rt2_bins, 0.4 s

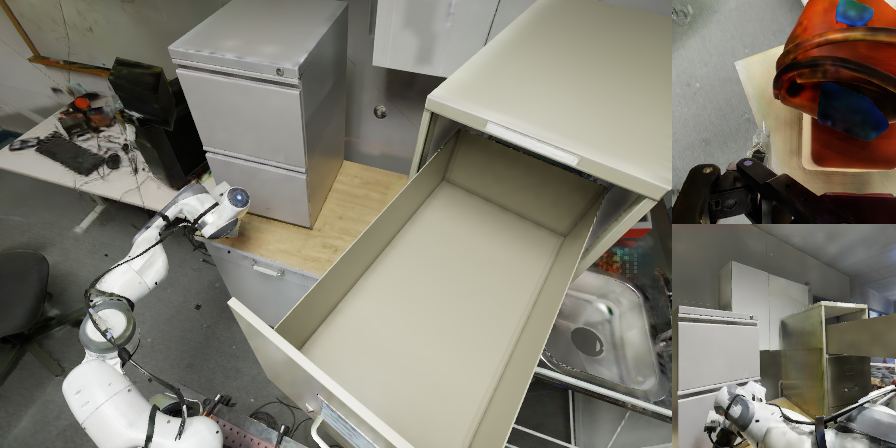R 698 389 77, 17 53 -83, 95 -32 -1, 82. Camera 96 -345 1110, 58 25 -77, 40 -92 0

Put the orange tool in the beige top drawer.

0 129 130 126 128 128 128 0
